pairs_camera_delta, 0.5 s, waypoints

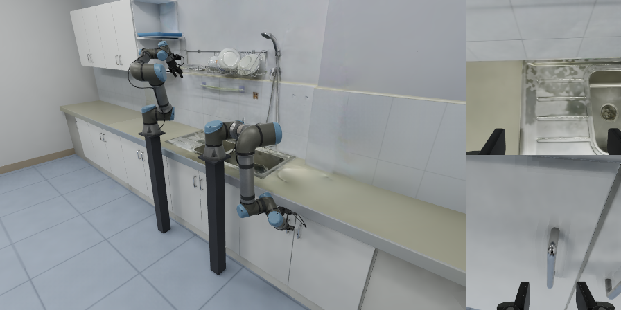R 331 450 1591, 38 36 85, 86 20 -47, 45. L -484 -701 2286, 32 66 68, 75 27 -61, 87. Camera 1600, 0 -92 -39

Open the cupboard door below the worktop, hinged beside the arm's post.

R: position x=+19 y=+20 z=+44 grip=-19
